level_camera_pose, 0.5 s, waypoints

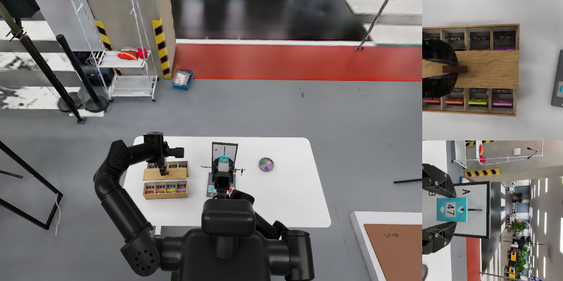R 67 1030 596, 8 17 98, 100 -1 -8, 44. L -262 1200 608, -1 100 -6, 5 -6 -100, 14. Camera 1324, 0 82 57, 100 0 0
R517758399508517598600499492044 L435800402499600494505494400014

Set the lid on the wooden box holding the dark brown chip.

R517757399508517598600499492000 L435801406499600494505494400000
